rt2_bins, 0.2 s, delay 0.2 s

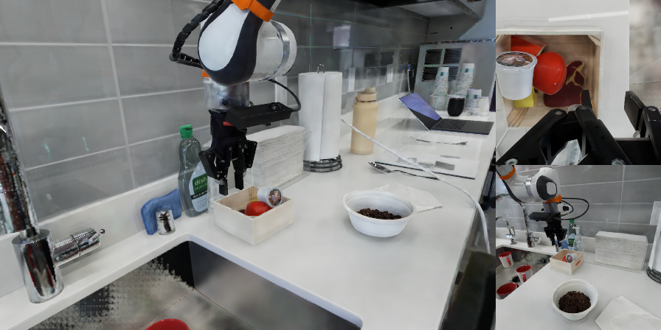R 542 36 117, -1 0 -100, 6 100 0, 37. Camera 100 453 370, 65 -69 -32, -74 -68 -4

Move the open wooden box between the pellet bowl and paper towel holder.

0 130 128 108 128 128 128 146
